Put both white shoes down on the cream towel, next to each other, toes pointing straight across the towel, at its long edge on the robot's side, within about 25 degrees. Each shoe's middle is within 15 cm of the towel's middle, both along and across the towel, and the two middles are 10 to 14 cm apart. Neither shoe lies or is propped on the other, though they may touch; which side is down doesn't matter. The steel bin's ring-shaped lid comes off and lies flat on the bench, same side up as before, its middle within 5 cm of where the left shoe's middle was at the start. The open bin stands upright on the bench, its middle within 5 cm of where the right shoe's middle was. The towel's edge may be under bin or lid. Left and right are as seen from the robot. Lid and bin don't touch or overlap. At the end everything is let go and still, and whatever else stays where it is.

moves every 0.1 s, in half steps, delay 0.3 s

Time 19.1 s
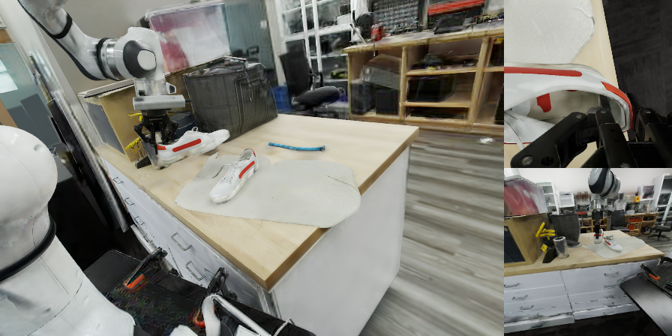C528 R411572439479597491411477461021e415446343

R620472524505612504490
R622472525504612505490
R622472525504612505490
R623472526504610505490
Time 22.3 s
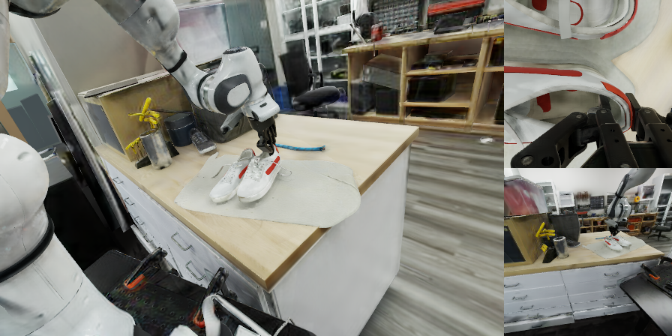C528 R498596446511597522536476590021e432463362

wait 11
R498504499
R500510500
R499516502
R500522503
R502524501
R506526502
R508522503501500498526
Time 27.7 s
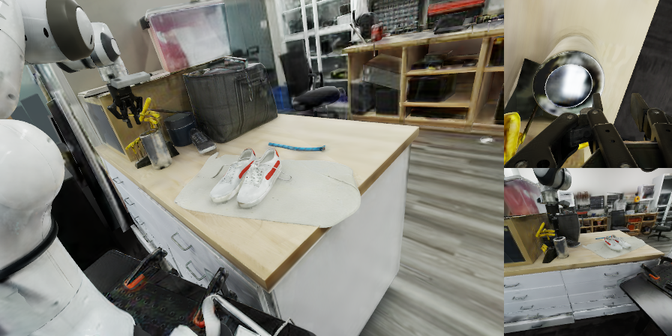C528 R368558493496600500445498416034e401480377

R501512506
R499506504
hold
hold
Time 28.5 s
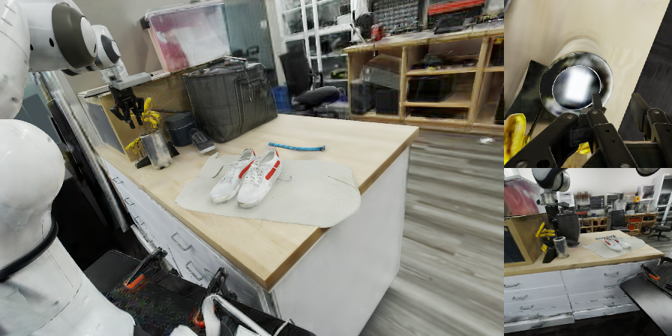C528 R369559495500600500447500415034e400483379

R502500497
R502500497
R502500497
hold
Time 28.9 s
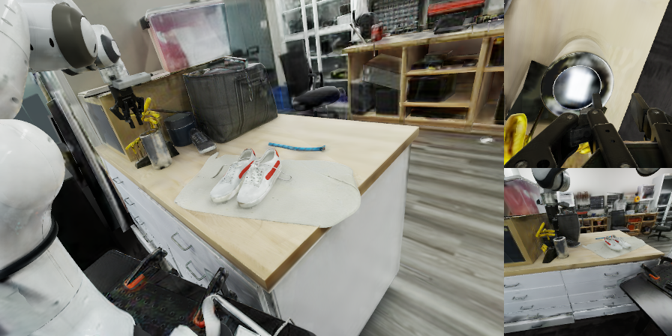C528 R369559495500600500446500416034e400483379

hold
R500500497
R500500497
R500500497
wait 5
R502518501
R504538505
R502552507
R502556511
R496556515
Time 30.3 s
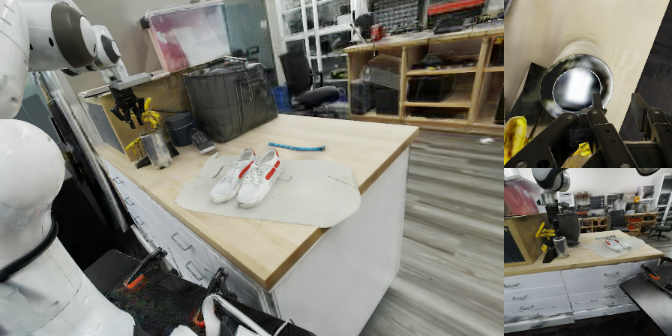C528 R370560494501600499446500416034e400483379

R495552516505500504500
R495544516505500504500
R495536516505500504500
R497524518505500504500
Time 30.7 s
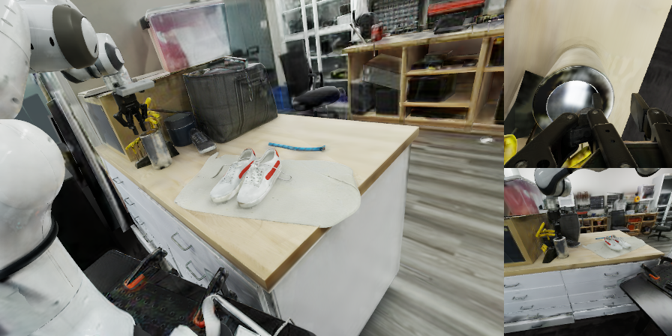C528 R371567493501600498446499416034e400484379

R497520518505500504500
R497520518505500504467
R497520518505500504467
R496522515505500504471
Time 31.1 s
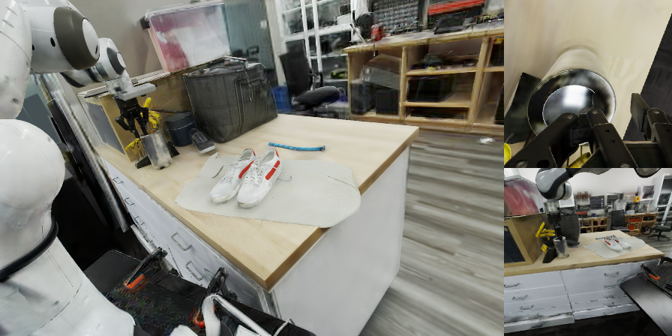C528 R371569493501600497446499416034e400484379

R494524511505500504480
R494524508502500504490
R493524502
R493508500
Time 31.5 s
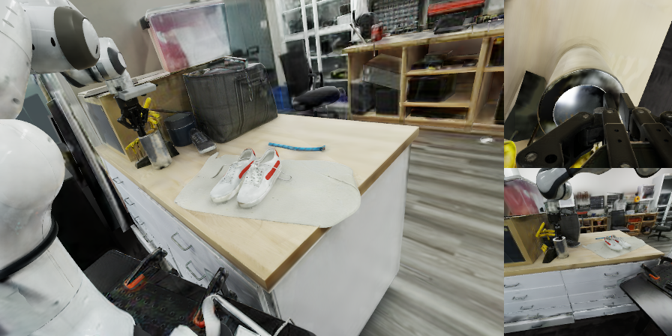C528 R371569494501600499445500416006e401484379

R492494501
R492478501
R493464500
R493464500
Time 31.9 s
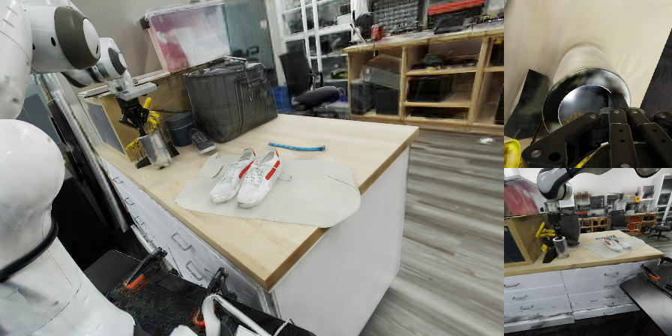C528 R371569495501600500445501416000e401484379

R494466498
R497472498
R497476498
R497480498
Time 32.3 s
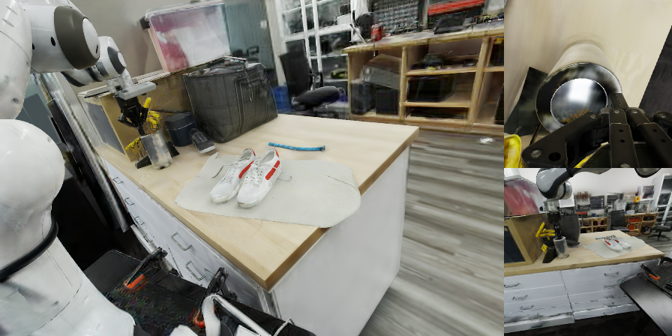C528 R371568495500600501445501416000e401484379

R497480498
R496482499
R497488500
R500494500
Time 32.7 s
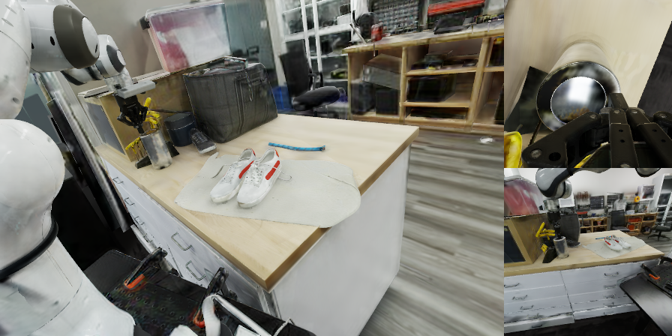C528 R371566495500600500445501416000e401483379

hold
hold
R497504500
R497504500
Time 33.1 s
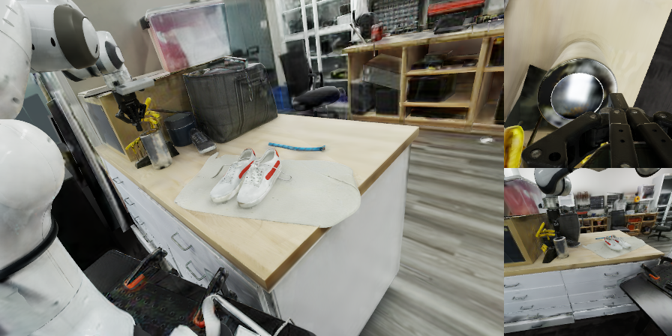C528 R370564495500600500445500416000e401483379

R497504500
R497504500
R497504500
R497504500
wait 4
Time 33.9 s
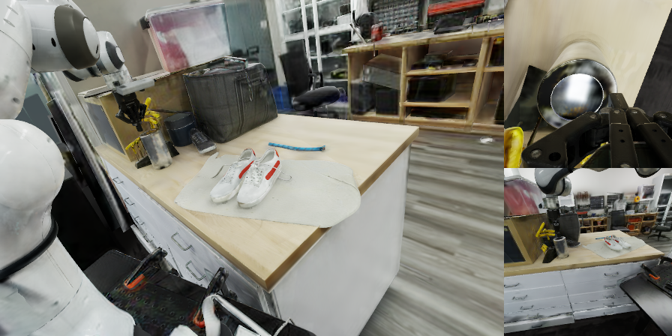C528 R370565495500600499445499416000e401484379

hold
R498500503500502500514
R499502504501506498509
R498504506501508498514
R497504508501512498505
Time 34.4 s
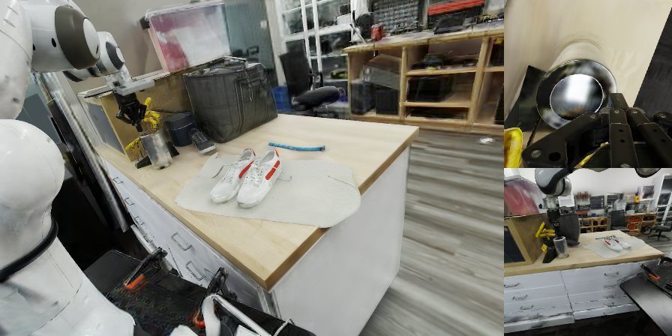C528 R370565495500600499445499416002e401484379

R497506508501514498515
R498506509501516498509
R498506509501516498514
R500506510501516498508
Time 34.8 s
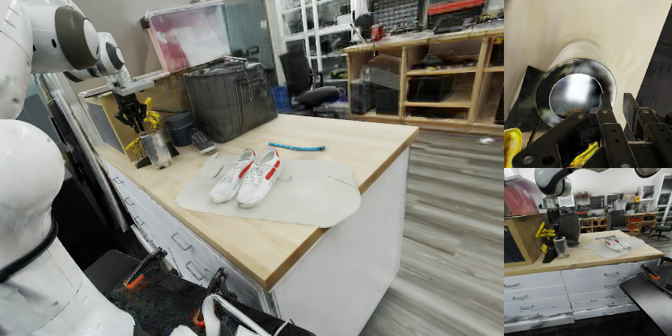C528 R370565495499600499444499417019e401484379

R501516508501512498505
R502526507501510498500
R502532507502508497500
R502534507502506497500
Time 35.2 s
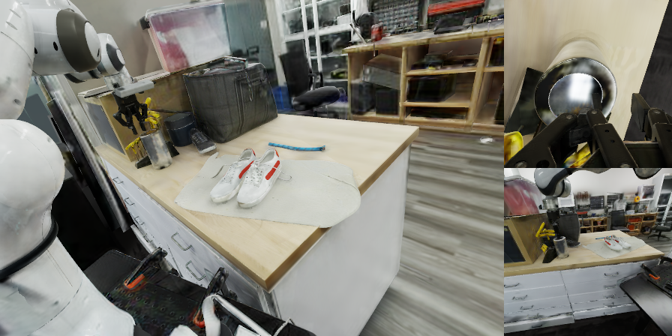C528 R369566495499600499440499420035e400485380

R503530510504506498500
R503526510504506498500
R504518508504506498500
R504510508505506496500
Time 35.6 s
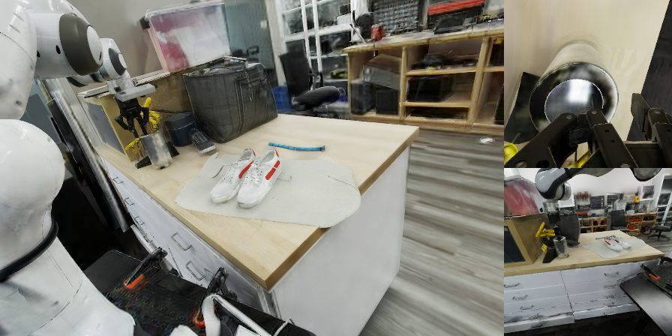C528 R369570495499600498439498421035e400487380

R504504508505506496500
R504502508505506496500
R505502506505506496500
R505502506505506496500
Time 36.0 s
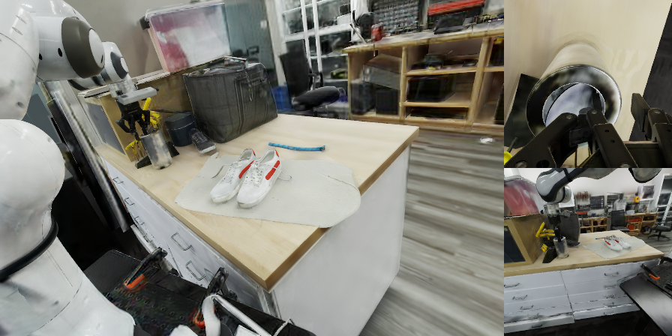C528 R369572495499600498439497421035e400488381

R505502504
hold
R502500497
R504498495
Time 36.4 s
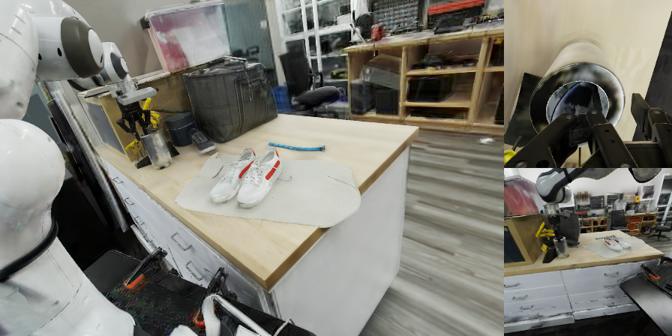C528 R369573496499600500437499422035e400488381

R504496495
R504494495
R502494497
hold
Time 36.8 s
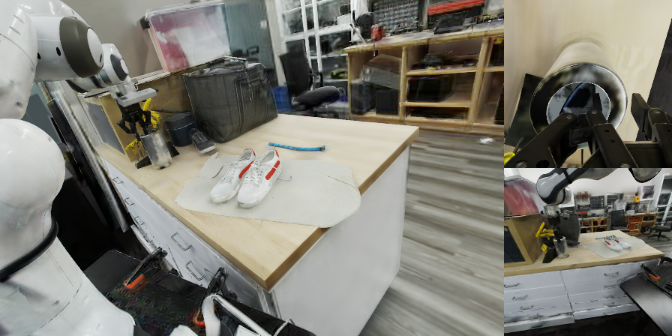C528 R369574496500600500437500423035e400488381

hold
hold
hold
hold
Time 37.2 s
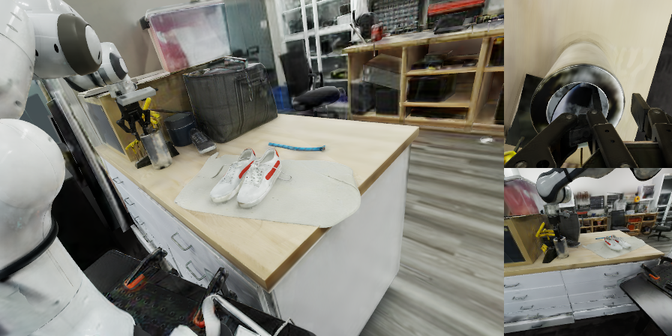C528 R369572496500600500437500423035e400487380

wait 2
R500502503500500500466
R500502503500500500466
R500502503500500500470
R500502503500500500479
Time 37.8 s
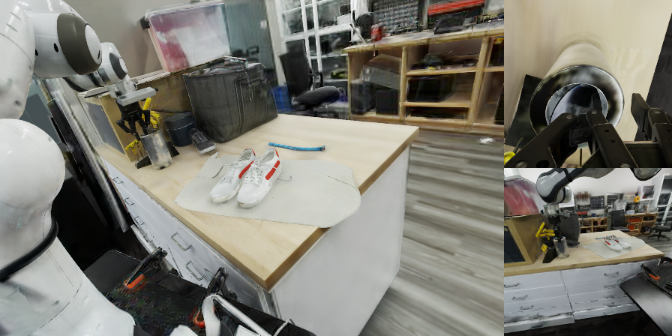C528 R369573496500600500437500423033e400487380

R499502502500500500481
R499504502499500502481
R499488502499500502481
R499474502
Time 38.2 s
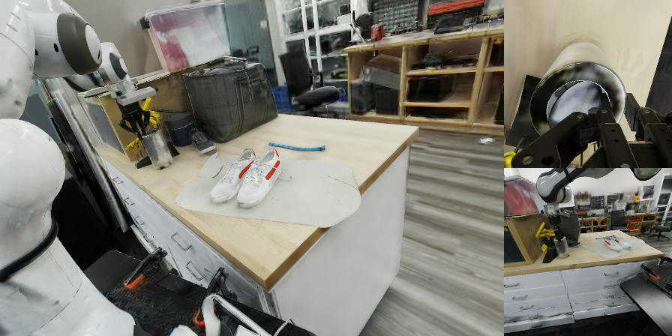C528 R370573496500600500437500423020e400486380

R499456502
R498440499
R496448495
R496462492
R496478489
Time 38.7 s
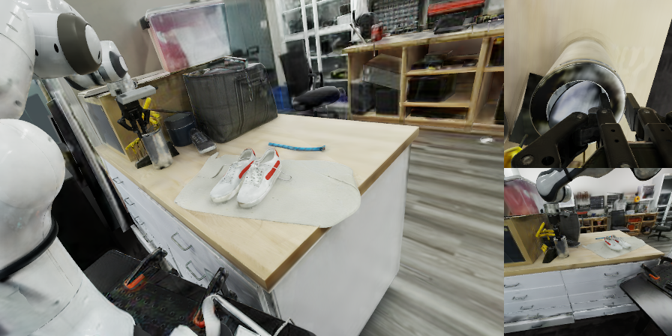C528 R370570497500600501436501423020e400486380

R496488489
R496490489
R496490489
R496490492
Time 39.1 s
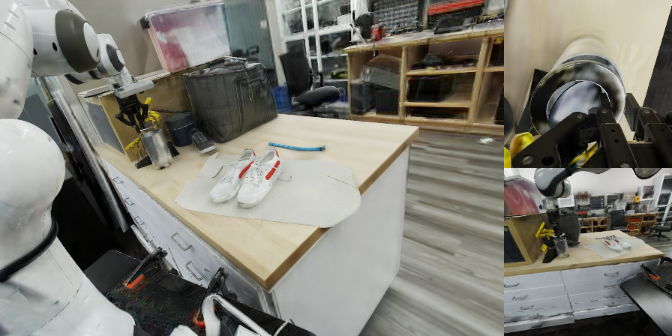C528 R370566497500600502436501423020e400485380

R498492496
R498494499
hold
hold
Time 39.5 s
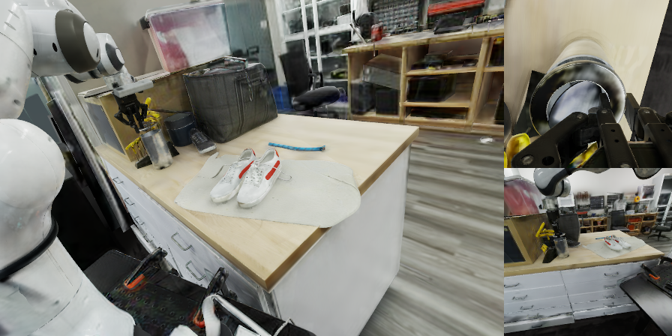C528 R370565496500600500436500423020e400485380

hold
hold
hold
hold
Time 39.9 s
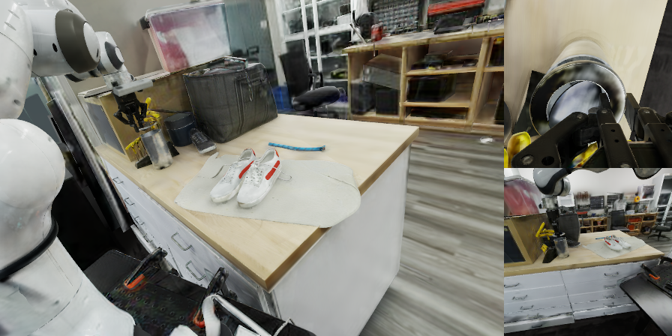C528 R370564496500600500436500423020e400485380

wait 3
R503502472
R510500444
R520498397
R528492361
R536492327
R543500299
R541564295495500494490
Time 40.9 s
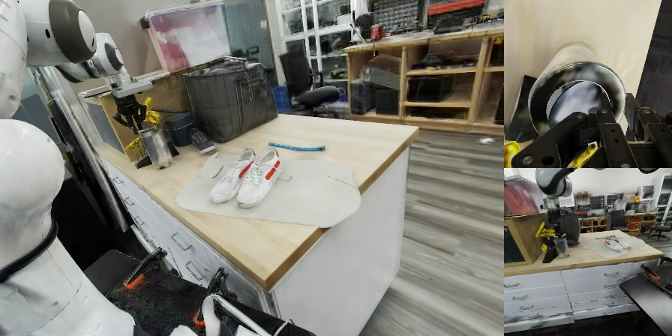C528 R370565491499600499437499422020e402478376

R539630301490500493490
R528684351492500494490
R516686417
R511664473
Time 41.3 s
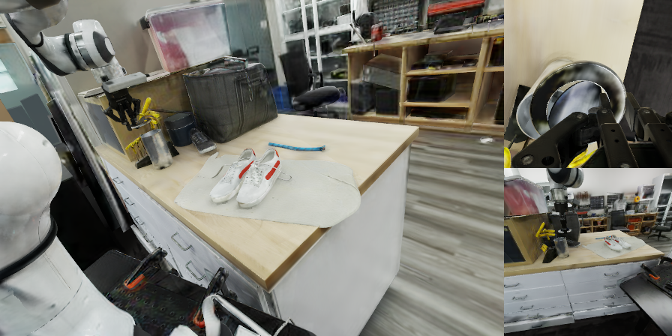C528 R373560475498600502437500422020e406461364

R507648510507504498490
R503624525507504498490
R500608533508502496490
R497580533508502496490
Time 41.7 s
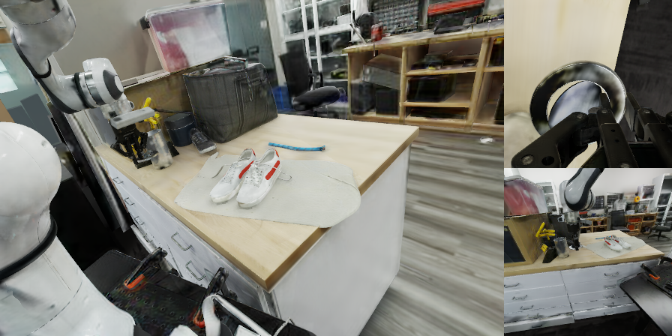C528 R375587459498600497438496422020e407460363

R496562535509502494490
R497544530509502494490
R498534526509502494490
R500522523509502494490
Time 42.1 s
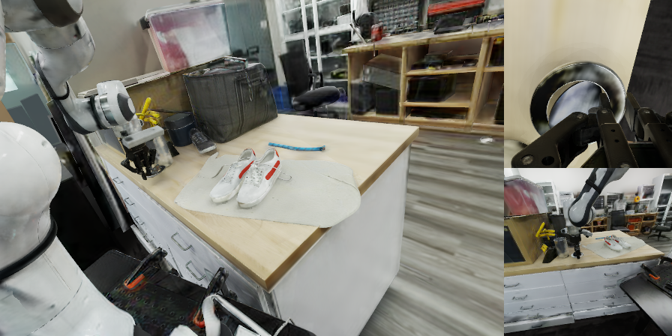C528 R376602460497600496438495422020e407468370

R501514521508502493490
R501510518508502493490
R501506518508502493490
R502506517506502495490
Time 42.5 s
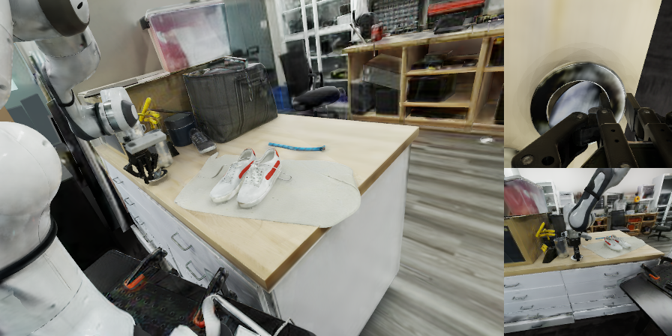C528 R375607461497600497438496422020e407471372

R502506517506502495490
R500508513506502495490
R500506510
R499504504
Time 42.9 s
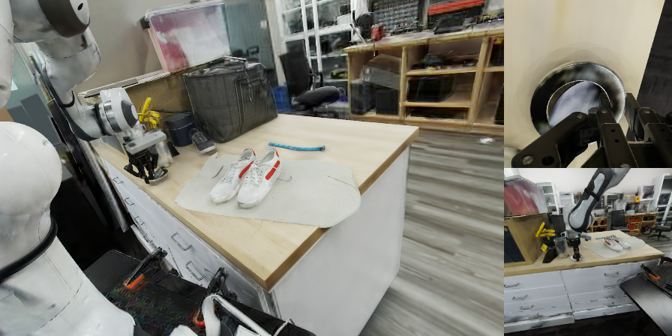C528 R376607463499600498438497422020e406472373

hold
hold
hold
R501502498
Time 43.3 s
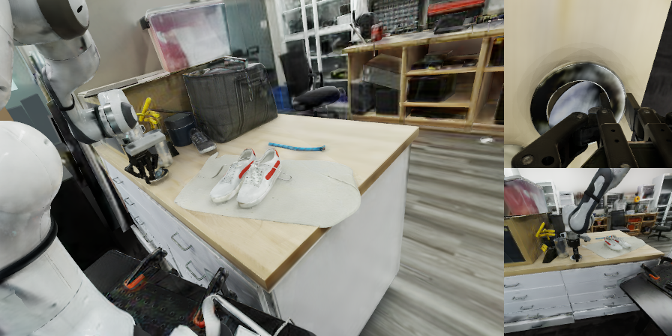C528 R375608464500600500437500422020e405472373

R501506498
R500506497499500502514
R498506499499500502507
R498506499499500502507
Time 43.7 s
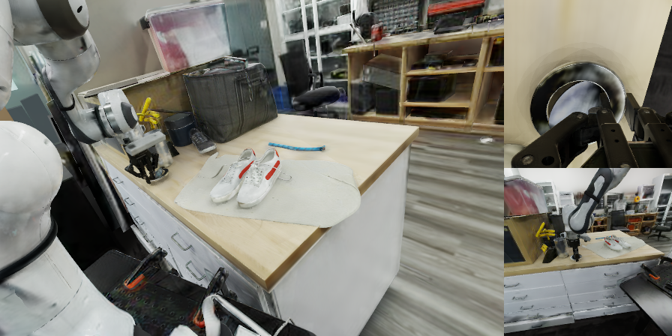C528 R376608464500600500437500422020e405472373

R498506499499500502506
R498486499
R498464499
R497424500
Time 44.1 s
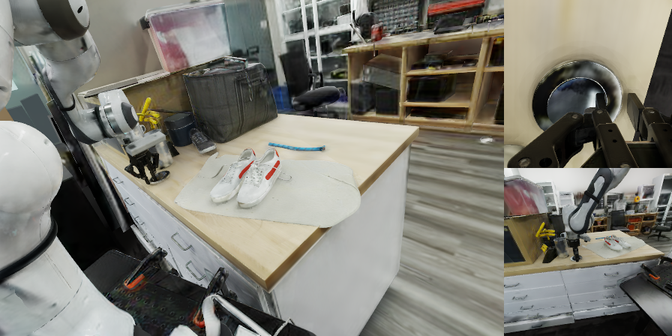C528 R376608464500600500437500422027e405472373

R498388499
R498348493496502502506
R498322489494502501506
R495312496493504502508
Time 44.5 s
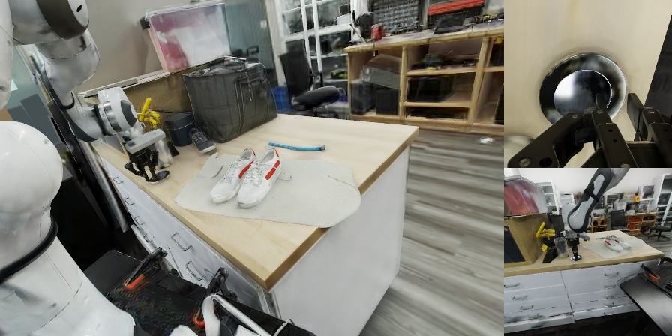C528 R375604466500600502437502422027e405471372

R489314504492504504500
R477350543492510504500
R467388580491512506500
R458436608491516506500
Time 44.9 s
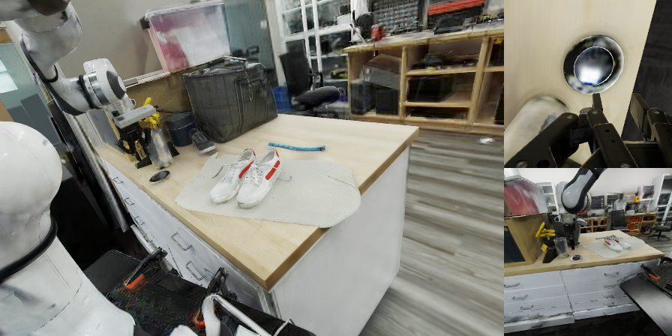C528 R375577471502600504436504423036e406463366

R450474625491516508500
R454502613491514508500
R461514594491512506500
R472514559492508504500
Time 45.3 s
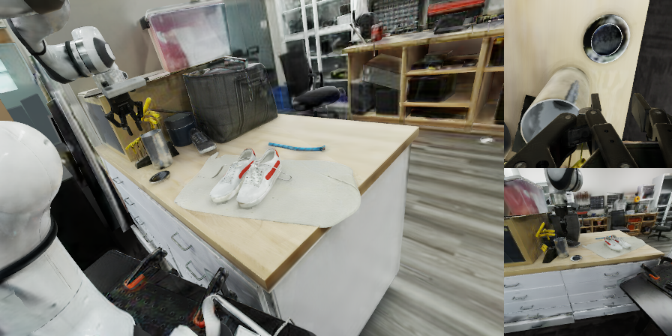C528 R372560484502600504431505428036e404467368

R482508534494504505500
R488500513495502504500
R494494501493500502500
R495492494493500502500
